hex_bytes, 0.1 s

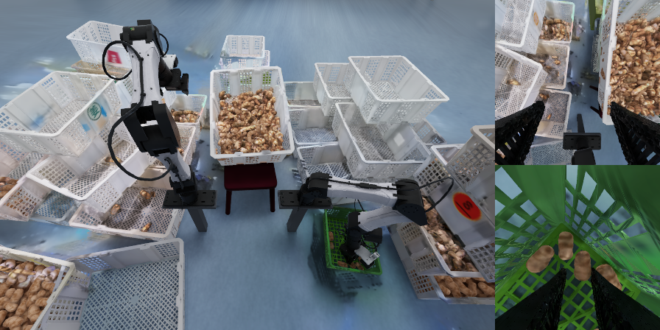R 491 1009 244, 15 88 -44, -85 -11 -51, 37. L -270 419 680, 2 88 47, 100 -2 1, 94. Camera 1039, 1 78 62, 100 -1 0

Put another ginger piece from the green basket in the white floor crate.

8008008008008008009EB800800800800800800000
